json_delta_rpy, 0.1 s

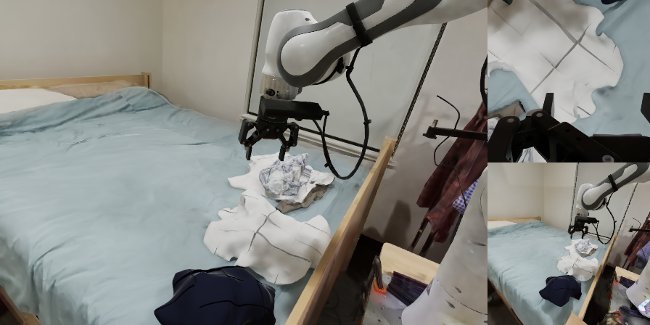R 479 -36 317, 3 0 -100, 69 73 2, 88. Camera 196 563 608, 45 -79 -42, -83 -54 12

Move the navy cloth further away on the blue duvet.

{"arm": {"position": {"x": -1.9, "y": 8.9, "z": 0.7}, "rotation": {"roll": 0.1, "pitch": 0.1, "yaw": 0.1}}}
